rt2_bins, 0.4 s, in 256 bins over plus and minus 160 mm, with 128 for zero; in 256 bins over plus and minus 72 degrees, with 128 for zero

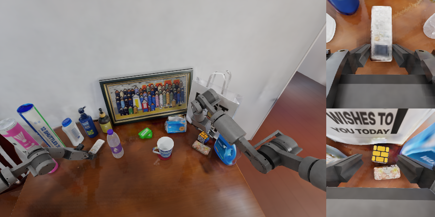R 695 -241 102, 30 -30 -90, -69 -72 1, 73. L 592 441 25, 48 -18 -86, -33 -94 1, 49. Base. Camera 104 0 860, 73 1 -69, 0 -100 -1

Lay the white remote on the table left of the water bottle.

0 128 128 128 128 128 128 0 129 126 123 128 128 128 230 128 128 128
